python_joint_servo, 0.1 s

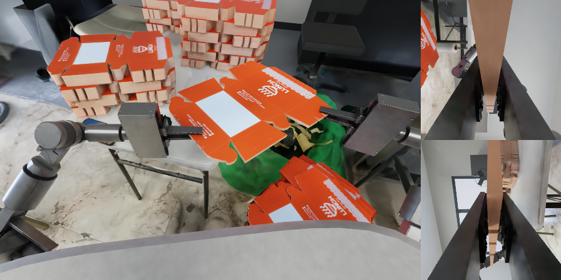R joints 111 -66 -55 -97 100 93 38, 445 -376 164, 53 85 -1, -2 0 -100, 8. L joints -115 -82 130 -113 -86 54 -46, 404 -14 166, -11 -99 0, 1 0 100, 8. Torso joints 16. Base. Head -6 50. Camera 60 -9 553, 63 -7 -77, -11 -99 0
right.servo_j([1.930, -1.153, -0.963, -1.699, 1.747, 1.629, 0.671])
right.gripper.move(0.008)
left.servo_j([-2.002, -1.426, 2.272, -1.981, -1.509, 0.947, -0.800])
left.gripper.move(0.008)
torso.move(0.016)
base.move(0.000, 0.000, 0.000)
head.move(-0.104, 0.873)

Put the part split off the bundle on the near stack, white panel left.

right.servo_j([2.068, -1.192, -1.072, -1.675, 1.671, 1.607, 0.729])
right.gripper.move(0.000)
left.servo_j([-2.044, -1.359, 2.180, -1.984, -1.578, 0.969, -0.819])
left.gripper.move(0.000)
